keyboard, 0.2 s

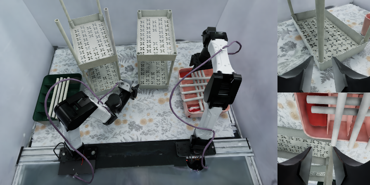R 285 763 586, 3 99 14, 5 14 -99, 35. L -41 804 512, 49 -6 87, 87 0 -49, 34. Camera 929, -2 87 49, 100 2 0

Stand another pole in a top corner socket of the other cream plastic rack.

R> x1
